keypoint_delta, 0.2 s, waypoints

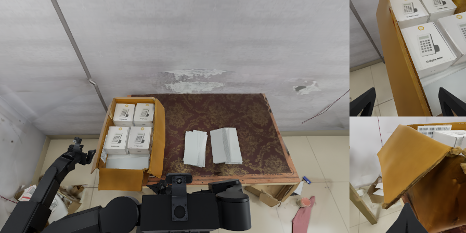R -119 1135 284, -93 17 34, 34 0 94, 0. L -436 987 436, 26 63 73, 94 0 -33, 75. Camera 1309, 2 83 55, 100 -2 0

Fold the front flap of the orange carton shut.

R489532505502504502502504502 L442587415511446530521446530
